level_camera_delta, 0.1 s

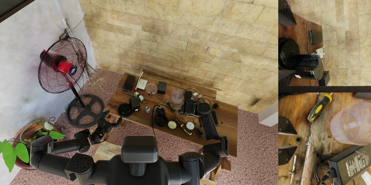R 368 1185 587, 4 96 28, 99 1 -17, 26. L -169 1124 553, 40 30 87, 90 4 -43, 99. Camera 1244, 1 83 55, 100 -1 0

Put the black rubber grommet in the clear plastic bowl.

R498499505499501500499 L471490489495511501499
